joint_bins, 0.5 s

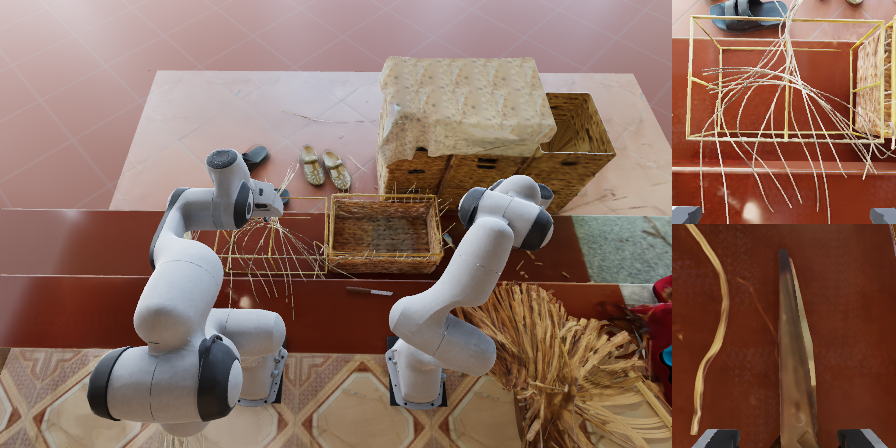R joints -28 58 -13 -95 22 150 -88, 489 -672 70, -1 1 -100, 98 -20 -1, 47. L joints 0 -39 1 -159 -1 120 45, 329 250 447, 1 -2 -100, 1 -100 2, 78. Camera -181 -9 1385, 47 1 -88, 1 -100 -1

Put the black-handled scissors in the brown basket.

126 135 129 135 128 128 128 156 128 128 128 128 128 128 128 254
